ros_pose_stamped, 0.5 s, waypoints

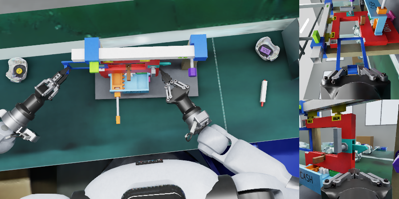R 408 -71 134, 88 46 -8, 46 -89 3, 0. L 422 226 201, 64 -77 0, 0 0 -100, 24. Camera 120 -3 1273, 17 -2 -99, -11 -99 0
right_pose: {position: {x: 0.4079, y: -0.0709, z: 0.1344}, orientation: {x: -0.713, y: -0.184, z: -0.659, w: 0.152}}
right_gripper: {position: 0.0000}
left_pose: {position: {x: 0.4223, y: 0.2265, z: 0.2008}, orientation: {x: -0.241, y: 0.663, z: -0.666, w: 0.242}}
left_gripper: {position: 0.0239}

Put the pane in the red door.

right_pose: {position: {x: 0.4080, y: -0.0711, z: 0.1343}, orientation: {x: -0.713, y: -0.184, z: -0.659, w: 0.152}}
left_pose: {position: {x: 0.4165, y: 0.1583, z: 0.2006}, orientation: {x: -0.242, y: 0.664, z: -0.665, w: 0.240}}
left_gripper: {position: 0.0000}
